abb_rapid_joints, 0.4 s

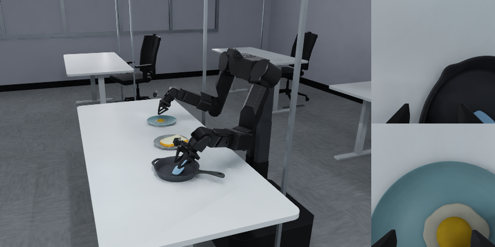R joints -6 23 -15 -103 -19 -7 80, 413 -418 87, 53 -16 -83, -28 -96 1, 59. L joints 31 -13 27 75 19 -19 -78, 548 399 107, 62 -14 -77, 8 -97 24, 39. Camera 971 1696 796, -31 -89 -34, -94 33 0
T_ROB_R: MoveAbsJ [-5.6,22.9,-14.7,-103.2,-18.6,-7.4,80.0], vmax, fine, tool0;
T_ROB_R: g_MoveTo 59.2;
T_ROB_L: MoveAbsJ [31.3,-13.1,27.1,75.2,19.1,-19.5,-78.4], vmax, fine, tool0;
T_ROB_L: g_MoveTo 38.7;

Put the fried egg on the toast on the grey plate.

T_ROB_R: MoveAbsJ [-4.1,21.7,-19.5,-101.4,-18.6,-4.9,80.4], vmax, fine, tool0;
T_ROB_R: g_MoveTo 59.9;
T_ROB_L: g_MoveTo 39.6;
